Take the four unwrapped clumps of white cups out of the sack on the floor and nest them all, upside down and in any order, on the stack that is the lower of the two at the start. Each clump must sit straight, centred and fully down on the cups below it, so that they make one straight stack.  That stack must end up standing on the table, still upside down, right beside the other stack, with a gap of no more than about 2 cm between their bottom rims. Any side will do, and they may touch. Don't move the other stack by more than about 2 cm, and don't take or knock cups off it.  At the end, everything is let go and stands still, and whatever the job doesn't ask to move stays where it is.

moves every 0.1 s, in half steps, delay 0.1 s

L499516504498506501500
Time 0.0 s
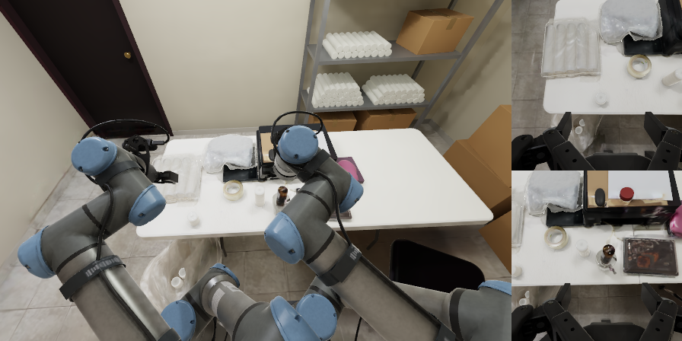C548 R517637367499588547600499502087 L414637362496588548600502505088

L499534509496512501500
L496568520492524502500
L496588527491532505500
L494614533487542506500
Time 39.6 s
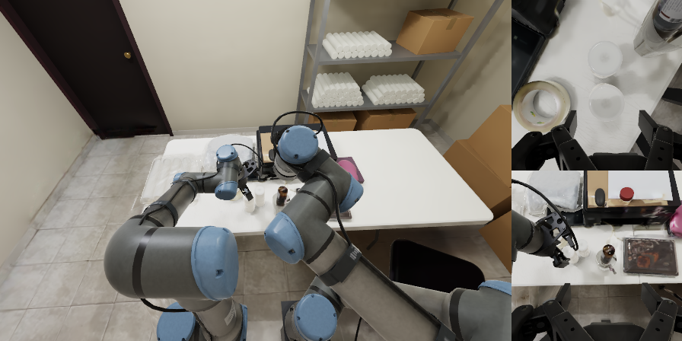C548 R517637367499588547600499502087 L479706398517598511553501415077

L458398474500500500509
L465416478
L479448486500500500505
L487468492
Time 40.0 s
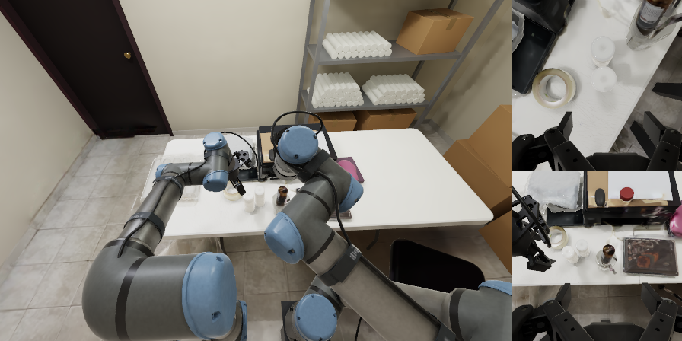C548 R517637367499588547600499502087 L473690394517598511553500415086

L495488497
L497494499
hold
hold
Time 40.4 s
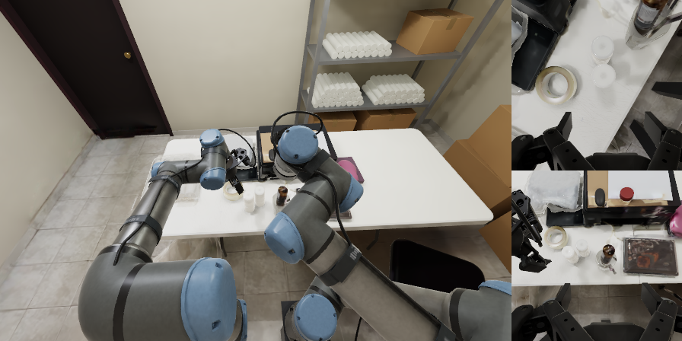C548 R517637367499588547600499502087 L471686393517598511553501415087

hold
hold
hold
hold
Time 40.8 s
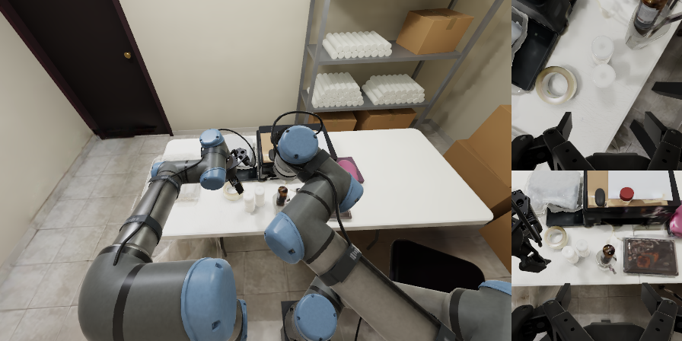C548 R517637367499588547600499502087 L471686393517598511553501415087

hold
hold
hold
hold
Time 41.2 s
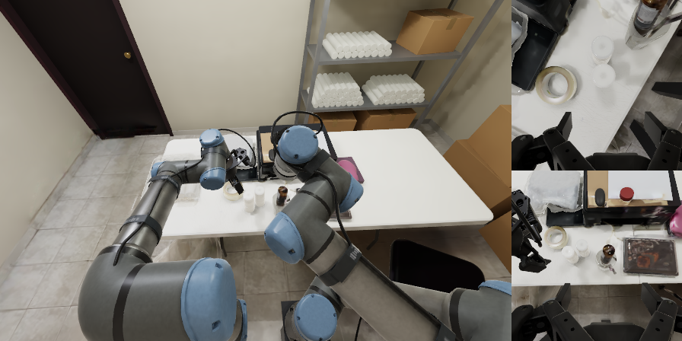C548 R517637367499588547600499502087 L471686393517598511553501415087

hold
hold
hold
hold
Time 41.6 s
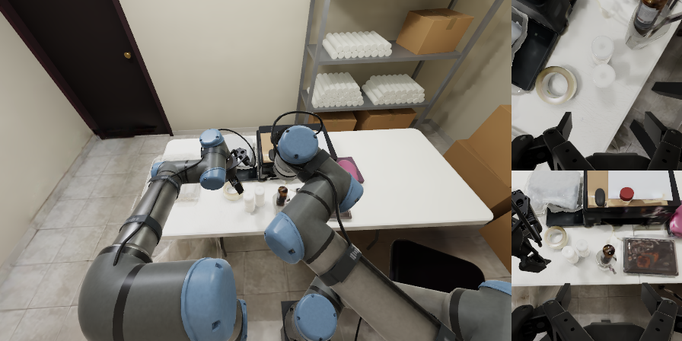C548 R517637367499588547600499502087 L471686393517598511553501415087

done
